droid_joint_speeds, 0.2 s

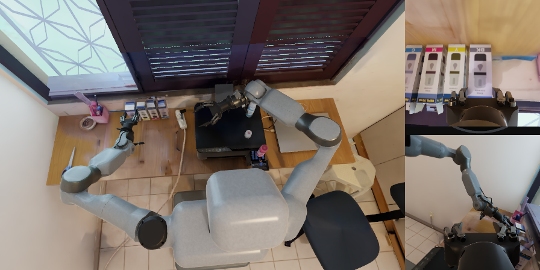R joints 46 51 -93 77 83 23 -66, 486 44 335, -25 91 -34, 91 34 24, 75. L joints 151 30 -75 -82 78 27 15, 683 433 118, 94 -1 -34, 0 100 -2, 59. Camera 4 51 1284, 39 -3 -92, -8 -100 0

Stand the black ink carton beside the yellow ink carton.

[0.00, 0.00, 0.00, 0.00, 0.00, 0.00, 0.00, 0.15, 0.05, -0.03, -0.09, 0.00, 0.04, -0.04, 0.01, 0.39]
